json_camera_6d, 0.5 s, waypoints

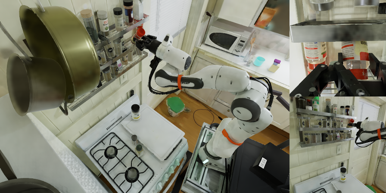R -42 -346 900, -76 -53 38, -65 58 -49, 46. Camera 1165, 0 -63 -77
{"arm": {"position": [-0.042, -0.346, 0.900], "rotation": [-0.039, 0.620, 0.784, -0.647, 0.582, -0.492], "gripper": 0.046}}

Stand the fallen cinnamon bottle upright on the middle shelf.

{"arm": {"position": [-0.056, -0.350, 0.903], "rotation": [0.040, 0.678, 0.734, -0.649, 0.576, -0.497], "gripper": 0.005}}
